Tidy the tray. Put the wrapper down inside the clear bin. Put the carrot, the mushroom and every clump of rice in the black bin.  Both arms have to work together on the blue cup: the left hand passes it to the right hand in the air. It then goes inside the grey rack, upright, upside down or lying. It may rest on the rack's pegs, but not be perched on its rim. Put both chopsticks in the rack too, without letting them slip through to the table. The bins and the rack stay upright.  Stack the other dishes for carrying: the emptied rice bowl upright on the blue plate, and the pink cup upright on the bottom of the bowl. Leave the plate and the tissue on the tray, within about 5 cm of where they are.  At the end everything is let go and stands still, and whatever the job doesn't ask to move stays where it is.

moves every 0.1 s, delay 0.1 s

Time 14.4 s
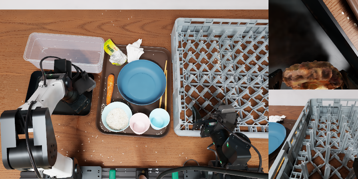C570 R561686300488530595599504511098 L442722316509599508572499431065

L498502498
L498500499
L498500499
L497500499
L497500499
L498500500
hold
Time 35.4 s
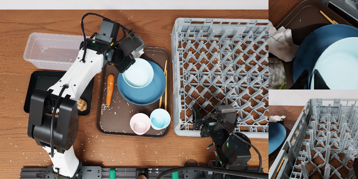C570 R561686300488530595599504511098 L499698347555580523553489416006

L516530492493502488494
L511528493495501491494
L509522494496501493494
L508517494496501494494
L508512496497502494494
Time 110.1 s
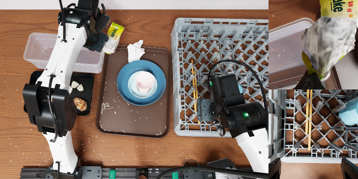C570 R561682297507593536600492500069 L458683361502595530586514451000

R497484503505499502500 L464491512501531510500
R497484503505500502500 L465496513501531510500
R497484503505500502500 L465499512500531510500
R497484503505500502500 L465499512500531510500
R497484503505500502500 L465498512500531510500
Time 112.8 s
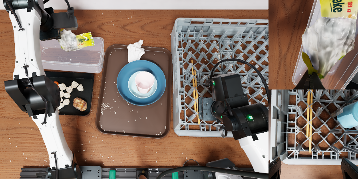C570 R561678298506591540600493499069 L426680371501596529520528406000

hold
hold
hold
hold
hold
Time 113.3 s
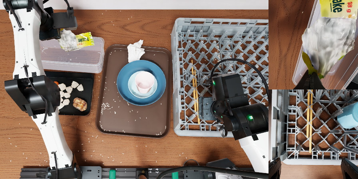C570 R561678298506591540600494499069 L425679371502596529520529406000

hold
L500506500499503498500
L500512501498505496500
L500527501495505496500
L501538501492505496500
L502535500492504497500
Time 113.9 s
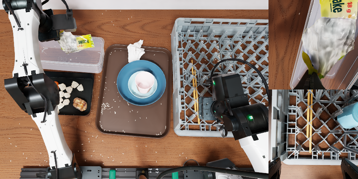C570 R561678298506591540600494499069 L425685371506597525517524404000

L502539499493503497500
L501539498495501498500
L501534497496501499500
L502532495496500499500
L502530497
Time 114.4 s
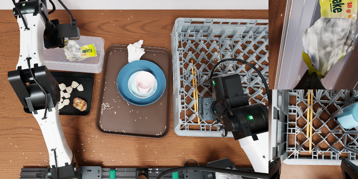C570 R561678298506591540600494499069 L425701372509598518516517403000

L502528496
L502522495
L502509497
L502503496
L502499497501500500536
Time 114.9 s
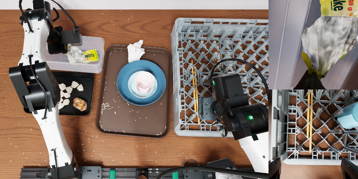C570 R561678298506591540600494499069 L425710371509598516516515402007

L502498497501500500536
L502496498501500500520
L502493499
L502493499
L501493499
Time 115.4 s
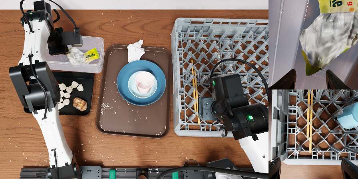C570 R561678298506591540600494499069 L425711371509598516516514402035

L502483499
L502473499
L502458496503494499500
L502449494505488498500
L503450487506481497500
L503447486509476497500
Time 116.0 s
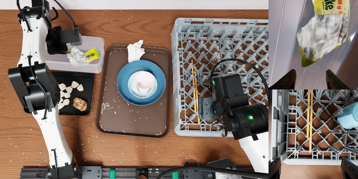C570 R561678298506591540600494499069 L426704368510599514523511403035

L504452481509473496500
L504462480507471495500
L504470478505471494500
L504472477504470494500
L504471478505471495535
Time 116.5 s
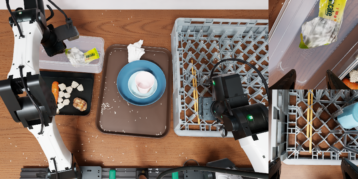C570 R561678298506591540600494499069 L427692360508597523552515416035

L503470479506472495535
L502474483505476497516
L502478486504481498500
L501485491503487499500
L500489493503492501500
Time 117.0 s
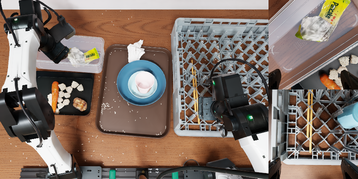C570 R561678298506591540600494499069 L428686355508596528573513433069

L499490495503495502500
L499489495503496502500
L499488496503497503500
L500488496503498503500
L499487496503498503500
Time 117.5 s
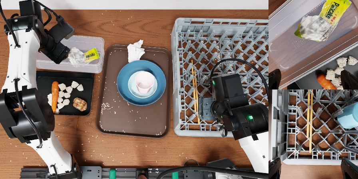C570 R561678298506591540600494499069 L428687355507596527575513435069

L499488496503498503500
L499487496504498503500
L500487496504498503500
L500488496503498503500
L499488496503498503500
L499488496503498503500
L499488496503498503500
L499488496503498503500
L499488496503498503500
L499488496503498503500
L499490497503498502500
L499494498
hold
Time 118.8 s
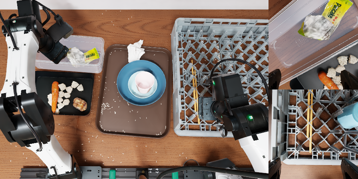C570 R561678298506591540600494499069 L427683354505595531576517437069

L500502499
hold
hold
hold
hold
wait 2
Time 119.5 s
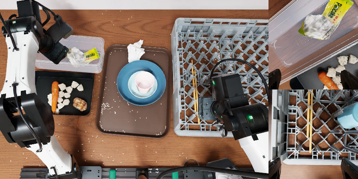C570 R561678298506591540600494499069 L427684354505595530576516437069

hold
hold
hold
hold
hold
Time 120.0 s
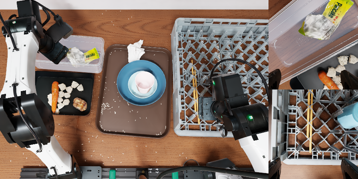C570 R561678298506591540600494499069 L427683354505595531576516437069

hold
hold
hold
hold
hold
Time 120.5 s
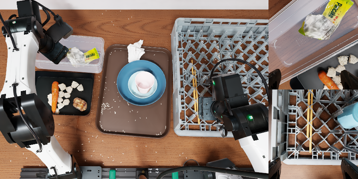C570 R561678298506591540600494499069 L427683354505595531576516437069

hold
hold
hold
hold
hold
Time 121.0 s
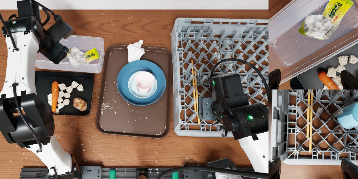C570 R561678298506591540600494499069 L427683354505595531576516437069

done
